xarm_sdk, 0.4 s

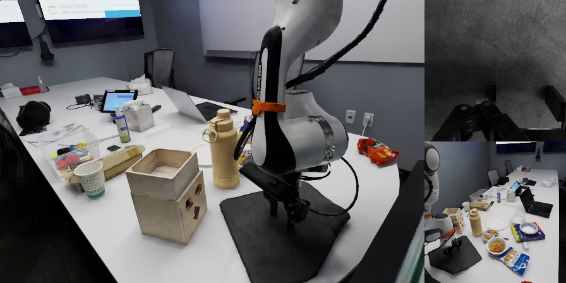R 345 97 12, 2 5 -100, 97 -23 1, 60. Camera 68 550 495, 69 -59 -42, -68 -73 -9
arm.set_servo_cartesian([344.9, 97.3, 11.7, 179.4, -3.1, 77.0])
arm.set_gripper_position(580)

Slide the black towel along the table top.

arm.set_servo_cartesian([339.9, 35.2, -9.6, 180.0, 0.0, 78.4])
arm.set_gripper_position(579)
